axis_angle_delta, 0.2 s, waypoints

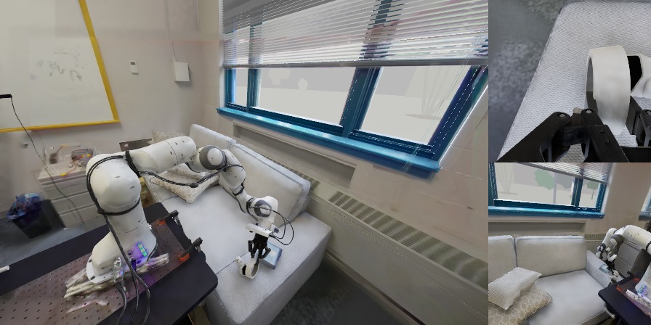R 429 -276 146, -65 -28 -70, -19 96 -21, 29. Camera -13 -613 1000, 63 64 -44, 73 -69 4

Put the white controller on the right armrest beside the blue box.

position: -1.0 -1.4 -1.3; rotation: -0.78 0.30 -0.55 2.5; gripper: 0.0
